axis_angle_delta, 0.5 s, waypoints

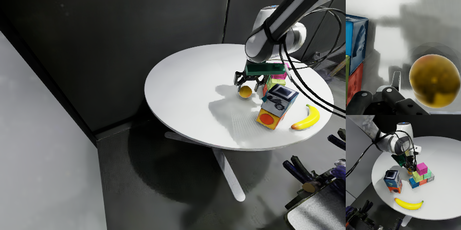R 637 -38 39, -1 -1 -100, 52 86 -1, 76. Camera 217 516 524, 66 -24 -71, -42 -90 -8

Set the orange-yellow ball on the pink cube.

position: 0.5 0.0 -0.4; rotation: 0.64 -0.69 0.33 0.3
